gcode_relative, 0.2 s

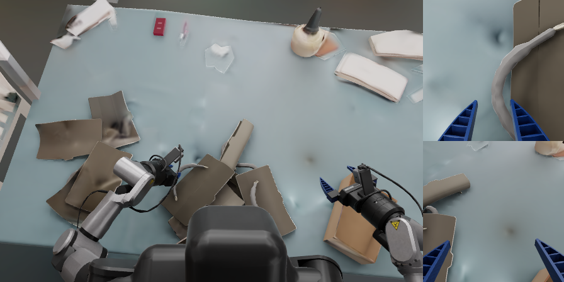R 343 -413 251, 76 31 -56, 38 -93 0, 102. L 422 143 66, 35 -35 -87, -70 -72 1, 39. Camera 13 16 1252, 41 -1 -91, 0 -100 1

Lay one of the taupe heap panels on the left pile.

T2 G91 G1 X1.9 Y-1.0 Z-4.5 A0.0 B0.0 C0.0 S38.4
